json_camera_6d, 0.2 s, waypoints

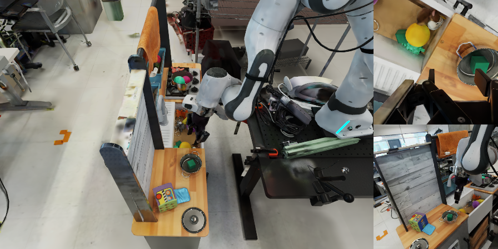R 29 62 977, -22 71 67, 46 68 -57, 61. Camera 895, 1 -64 -77
{"arm": {"position": [0.029, 0.062, 0.977], "rotation": [0.863, -0.183, 0.471, 0.456, 0.684, -0.569], "gripper": 0.061}}

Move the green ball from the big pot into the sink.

{"arm": {"position": [0.028, 0.031, 0.991], "rotation": [0.845, -0.221, 0.486, 0.494, 0.670, -0.554], "gripper": 0.075}}
